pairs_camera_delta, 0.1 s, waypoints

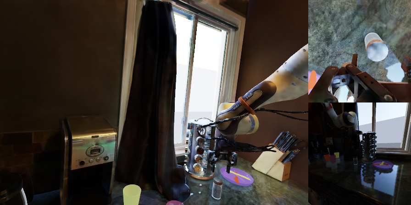R 332 345 748, -8 99 10, -100 -8 0, 72. Camera 523, 8 -99 -9

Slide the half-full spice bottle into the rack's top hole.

position x=-2 y=+10 z=+1 rotation rx=-0.3 ry=+0.5 rz=+0.2 grip=+1
